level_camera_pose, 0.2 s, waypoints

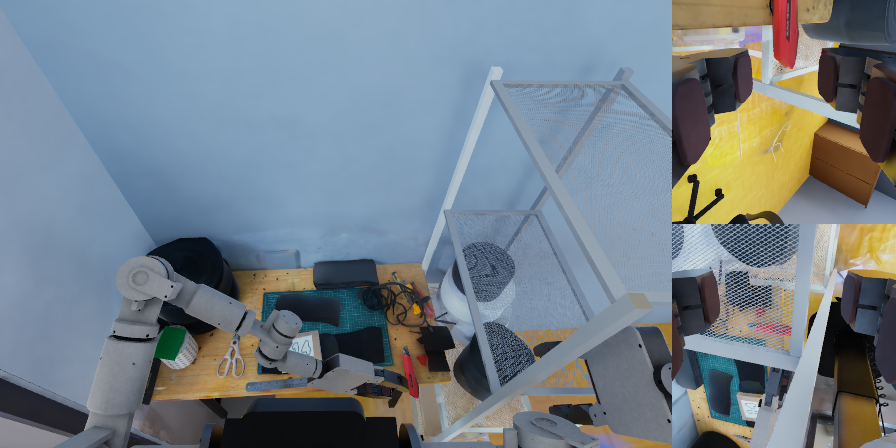R 465 778 221, -1 96 27, 2 27 -96, 101. L 193 1137 297, 80 60 -2, 60 -80 4, 63. Camera 1195, 1 77 64, 100 -1 0
R616695305499596527502527404101 L548784324580560498560420504063

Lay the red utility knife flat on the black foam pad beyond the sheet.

R616694306499596527502527404101 L548785325579561499561421504063
